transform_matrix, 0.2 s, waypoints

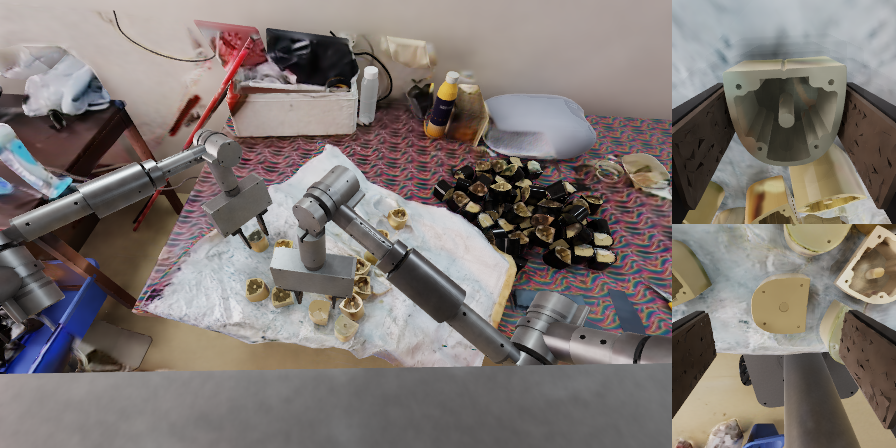R 361 30 103, 0 1 -100, -16 -99 -1, 65. L 567 202 37, -14 -16 -98, 71 -70 1, 50. Base. Camera 87 -3 758, 59 -1 -81, -2 -100 0
right matrix: 0.987 -0.159 -0.003 0.361 -0.159 -0.987 0.007 0.030 -0.004 -0.006 -1.000 0.103; gripper: 0.065
left matrix: 0.687 0.713 -0.141 0.567 0.695 -0.701 -0.158 0.202 -0.212 0.011 -0.977 0.037; gripper: 0.050
base: 0.000 0.000 0.000

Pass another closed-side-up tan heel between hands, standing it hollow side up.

right matrix: 0.983 -0.183 -0.001 0.363 -0.183 -0.983 0.000 0.029 -0.001 0.000 -1.000 0.086; gripper: 0.060
left matrix: 0.686 0.713 -0.141 0.567 0.696 -0.701 -0.159 0.202 -0.212 0.011 -0.977 0.037; gripper: 0.059
